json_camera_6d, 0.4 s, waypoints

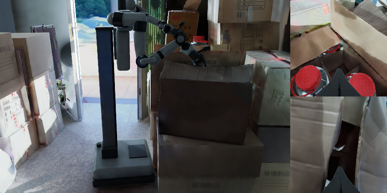R 390 -184 1652, 65 76 -7, -9 -1 -100, 0. L 329 -452 2015, 73 57 -37, -60 28 -75, 0. Base. Camera 1370, 0 -94 -34
{"right": {"position": [0.390, -0.184, 1.652], "rotation": [0.753, -0.655, -0.063, -0.091, -0.008, -0.996], "gripper": 0.000}, "left": {"position": [0.329, -0.452, 2.015], "rotation": [0.328, -0.771, -0.545, -0.599, 0.276, -0.752], "gripper": 0.000}, "base": [0.000, 0.000, 0.000]}

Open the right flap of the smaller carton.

{"right": {"position": [0.390, -0.191, 1.635], "rotation": [0.752, -0.658, -0.036, -0.075, -0.030, -0.997], "gripper": 0.000}, "left": {"position": [0.329, -0.452, 2.015], "rotation": [0.329, -0.771, -0.545, -0.599, 0.276, -0.752], "gripper": 0.000}, "base": [0.000, 0.000, 0.003]}
